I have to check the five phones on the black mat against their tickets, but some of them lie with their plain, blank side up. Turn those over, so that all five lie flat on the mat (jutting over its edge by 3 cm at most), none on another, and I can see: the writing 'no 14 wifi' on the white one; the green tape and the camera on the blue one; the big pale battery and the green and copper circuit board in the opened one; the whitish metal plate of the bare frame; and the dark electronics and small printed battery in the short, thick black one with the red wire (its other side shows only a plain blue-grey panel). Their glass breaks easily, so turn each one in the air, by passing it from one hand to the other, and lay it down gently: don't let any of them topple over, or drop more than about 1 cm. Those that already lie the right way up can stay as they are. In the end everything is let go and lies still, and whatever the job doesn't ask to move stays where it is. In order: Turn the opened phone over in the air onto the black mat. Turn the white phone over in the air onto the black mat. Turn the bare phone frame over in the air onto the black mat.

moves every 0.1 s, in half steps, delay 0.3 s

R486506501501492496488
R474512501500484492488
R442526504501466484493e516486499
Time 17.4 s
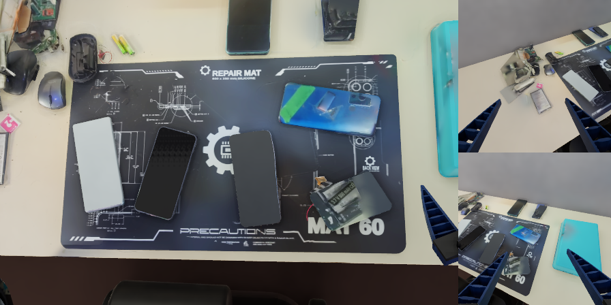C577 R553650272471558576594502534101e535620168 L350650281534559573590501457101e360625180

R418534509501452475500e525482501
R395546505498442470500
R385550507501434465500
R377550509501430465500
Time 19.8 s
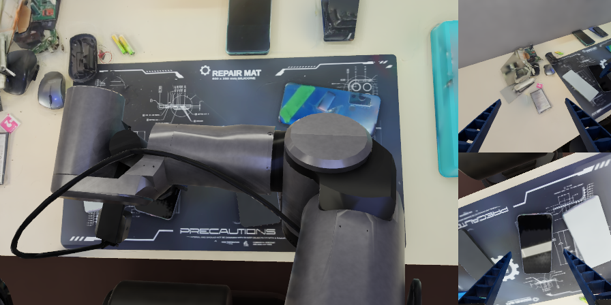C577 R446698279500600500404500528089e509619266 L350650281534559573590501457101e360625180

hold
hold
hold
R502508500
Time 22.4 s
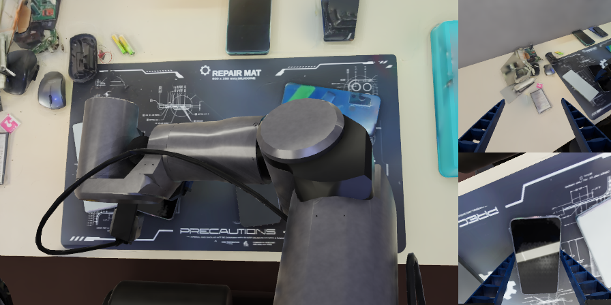C577 R447711280500600500404500529074e507616269 L350650281534559573590501457089e360625179

R499452504500500502490e513462522 L529504502513512502500e503482475
R497442507501500516490e545456521 L561516500525526503500
R504438509503500526490 L587518507538536505500
R510442508503502542490 L610520510547544503500e546530503
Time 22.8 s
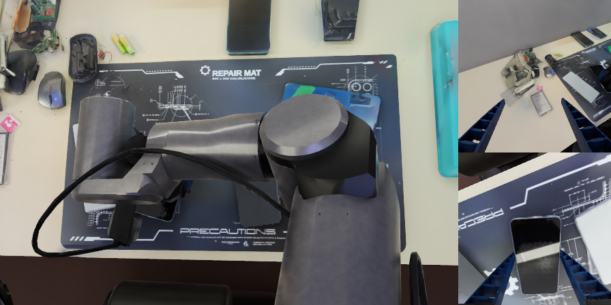C577 R446706279499600499404500529074e511613269 L353650282537556574588504453089e362625178

R506444507503500556490 L621520512554550503500e533526512
R517450505502502561490 L624526507552550504500
R515448505501504563490 L627522511552550504500
R517450505501504563490 L627518513554550503500
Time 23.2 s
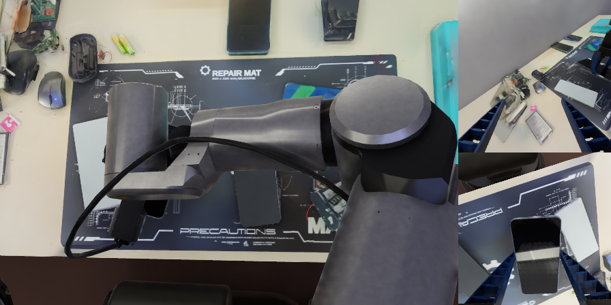C577 R446694280470595501408471527074e528607267 L374654283559533574568530433089e369630180

R517458503499502555490e575498426 L627518513554552503500e487528566
R518476509499506535490e542510444 L573510509531530500500e468504535
R510478510498506531490 L572514504529532502500
R508476511500504531490 L551512502523524503500
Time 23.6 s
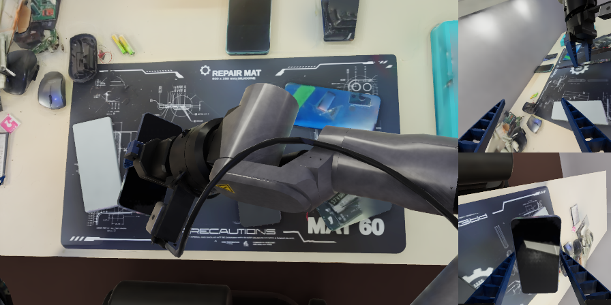C577 R447683279431572500430433526074e550606254 L400658285583509556539561431089e373637189

R512474510499506537490 L577510507531530502500
R512476508501504533490 L552510504523522503500e475500538
R512468508499506543490 L577510507529532504500e472502563
R510452508500504559490 L601524504547546509500
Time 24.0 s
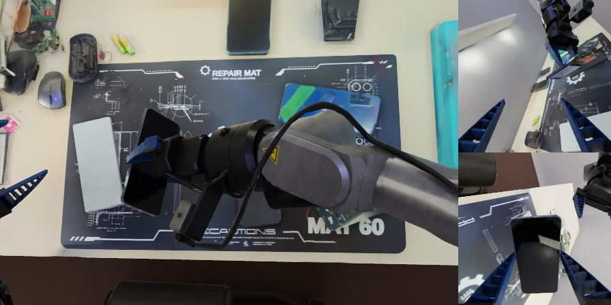C577 R448678280415553501449418525074e554612242 L412661286592502540524576439089e370640200

R515456511498506560490 L616520507550550506500
R515462511498506551490e445566460 L602514510544544505500
R510474510499504537490e455546479 L573510506529530504500e500494580
R508482509499504525490 L546508503519520502500
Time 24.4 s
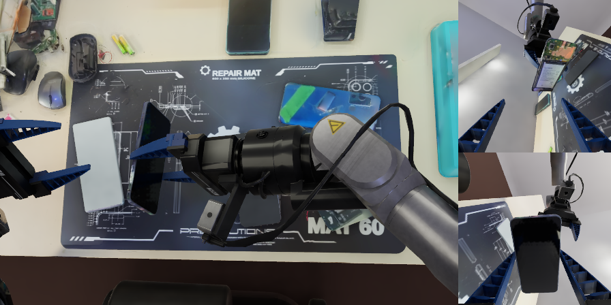C577 R450669280402519501482405526074e550624230 L431665287599499513506591460089e368641215

R506490507500502510490 L518506500509510502500
R503494505 L506500501
R501496506
R501496504
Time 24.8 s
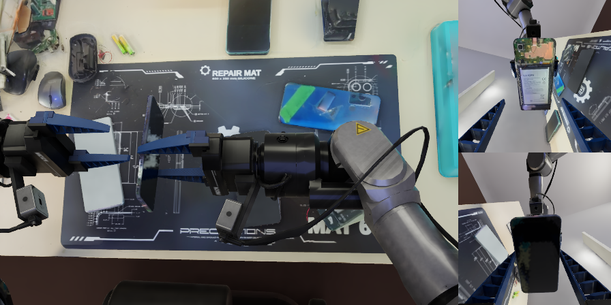C577 R451665281400500503500404527074e543631227 L442666288600500497499597475089e370641228

R501496504
R503496504
R501496504
hold
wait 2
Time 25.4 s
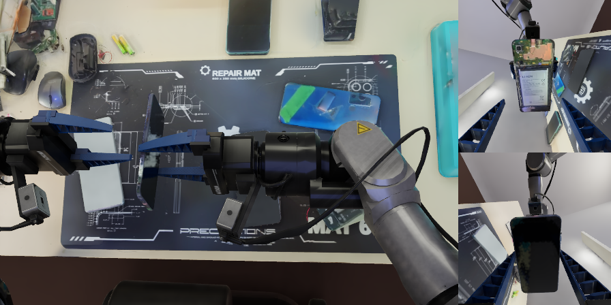C577 R451665282400500503500403526074e543631227 L442666288600500496499597475089e370641228

hold
L508500500
L516500499
L534500497500498498500
L546500497e496498499
L546500497e489496504
L540504494
L528498498
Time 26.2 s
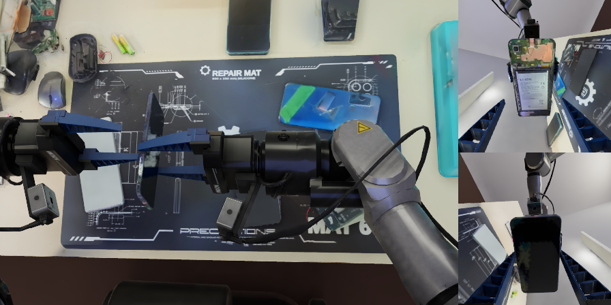C577 R451665282400500503501403526074e543631227 L448666288600499498500597474089e371642228

L518496498
L506498501e487494507
Le487494507
hold
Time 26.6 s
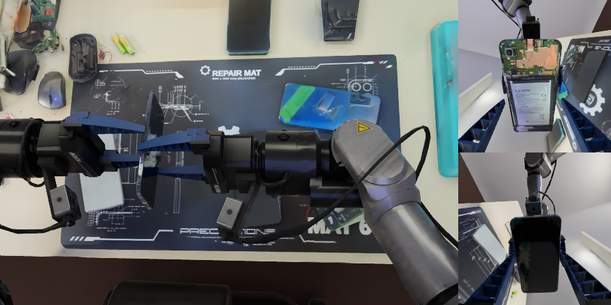C577 R451665282400500503501403526074e543631227 L453667287600500497499597474089e370641228

hold
hold
L502500502500500500460
L502500500500500500460
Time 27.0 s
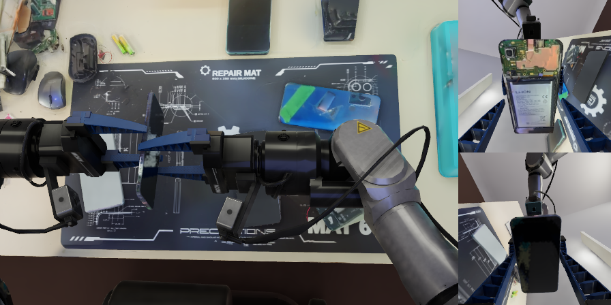C577 R451665282400500503501403526074e543631227 L454667287600500497499597474089e369641229

L500500500500500500460
L500500500498500500460
L500500500498500500460
L500500500500500500460
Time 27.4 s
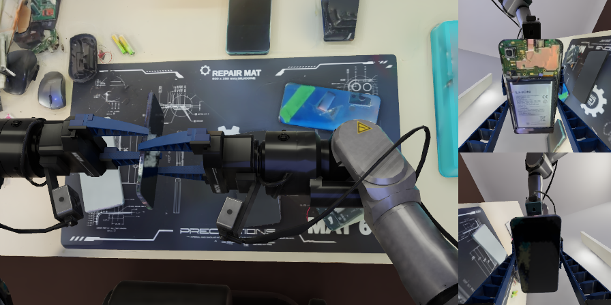C577 R451665282400500503501403526074e543631227 L454667287600500497499597474073e369641229

R500500500500500500516
R500500500500500500516
R500500500500500500514
R502502498
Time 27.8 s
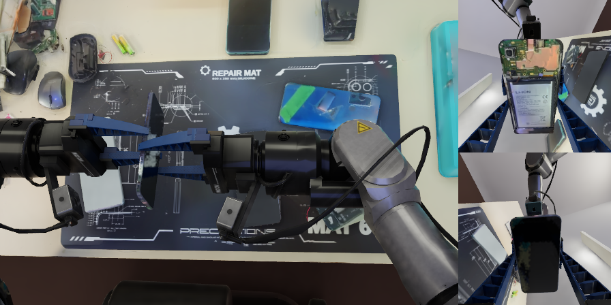C577 R451665282400500503501403526075e543631227 L454667287600500497499597474073e369641229

hold
hold
hold
R510500500
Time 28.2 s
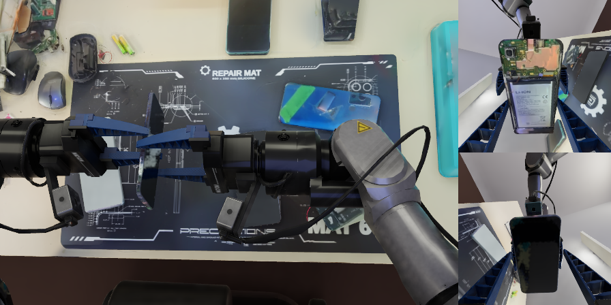C577 R451665282400500503501403526089e544631226 L454667287600500497499597474073e369641229

R522500500
R553500499492508502500 L500506498502500508490
R577498497484516503500 L499512496501502514490
R604494491470528504500 L500522490504506532490e454476505
R620488488459538508500 L502532487508506547490e441468510
R619490484455540509500 L500538482512510557490
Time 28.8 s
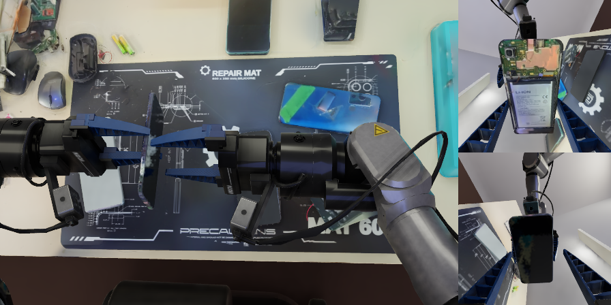C577 R461664282400498508504405531089e548628221 L454668287600505497494596474073e366639229

R609492482455538509500e532454396 L502542479513512563490
R576494484468528504500e517466423 L500540482515512564490
R549496490480520502500 L501538484515512564490
R522498496490508502500 L501540484513512565490
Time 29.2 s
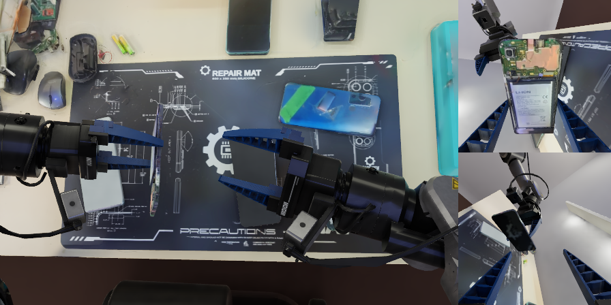C577 R486660280407499538524421556089e556620204 L453679284586551493449584481073e358633235

R507502496 L503538483513514563490
L505538485513514563490
L507538484513512563490
L507538486512512561490
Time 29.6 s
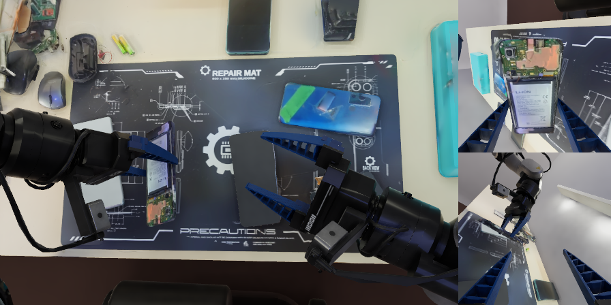C577 R490660279410500543528425559089e558617198 L452687281556582493417555490073e360629247

L505542487512512557490e610464590
L504548491509510543490e588460572
L498554500507510533490
L498552500504504518490
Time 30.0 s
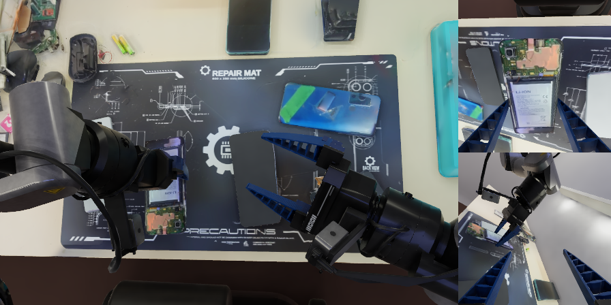C577 R490660279410500543528425559089e558617198 L452696277515599497401515498073e378628261

L502546500
L498536498e507484515
L499526496e507476523
L495512507
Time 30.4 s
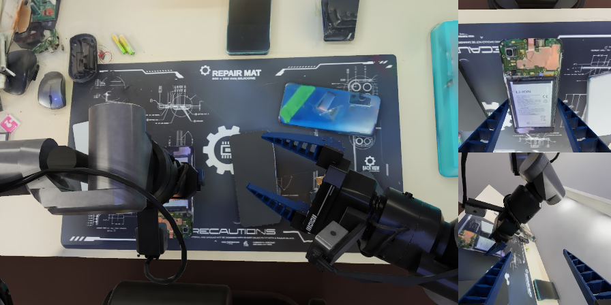C577 R490660279410500543528425560089e558617198 L452708276500600500400500502073e389624268

L497506505
Le505484513
Le505484513
L499500504
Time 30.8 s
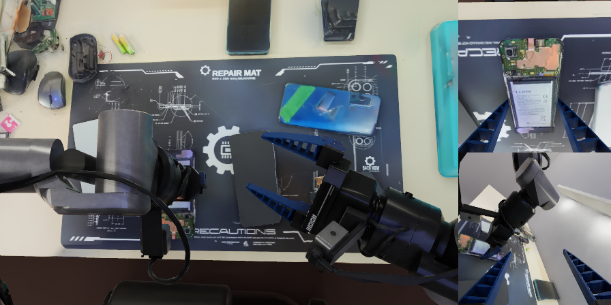C577 R490660279410500543528425560089e558617198 L452710277500600500400500503073e390622270

hold
hold
hold
hold
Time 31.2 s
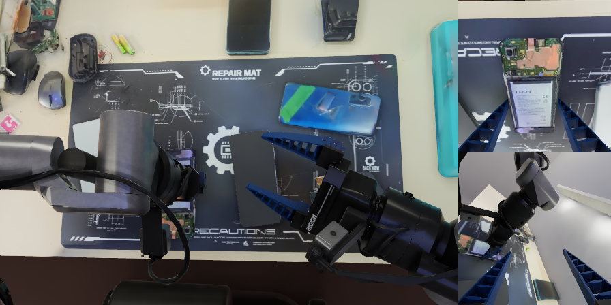C577 R490660279410500543528425560089e558617198 L452711277500600500400500503073e391621271

hold
hold
L500500500500500500514
L500500500500500500514
L500500500500500500512
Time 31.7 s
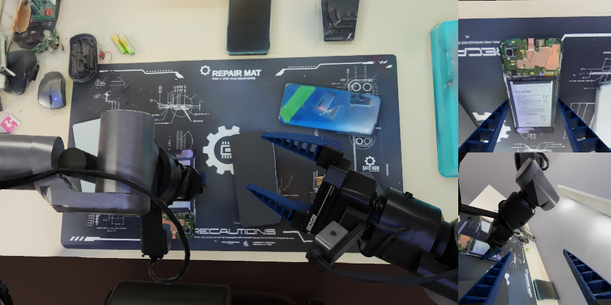C577 R490660279410500543528425560089e558617198 L452710277500600500400500503073e391621271

hold
hold
hold
hold
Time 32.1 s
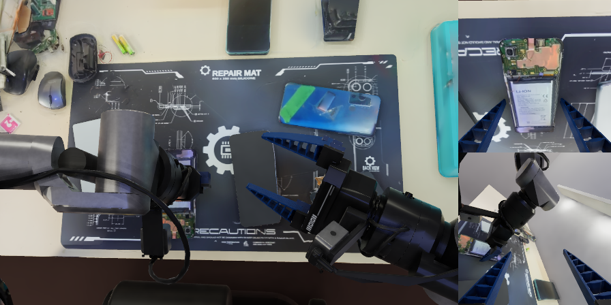C577 R490660279410500543528425560089e558617198 L452710277500600500400500503086e391621271

L500492500
L500482500
L495464503
L491452506500498500500e489450535
L464454514500492500500e467438537
L437458523502492500500
